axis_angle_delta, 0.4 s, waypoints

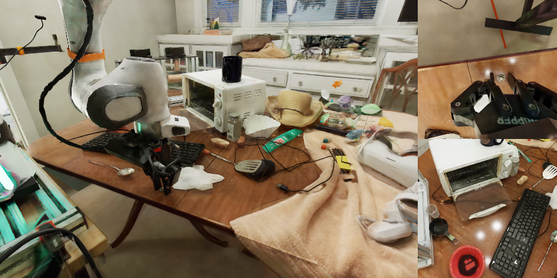R 289 -222 12, 0 0 -100, -12 99 0, 36. Camera 11 -654 417, 66 60 -46, 66 -75 -3

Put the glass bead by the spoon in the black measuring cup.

position: 0.1 0.0 0.0; rotation: -0.78 -0.59 -0.22 0.2; gripper: 0.2
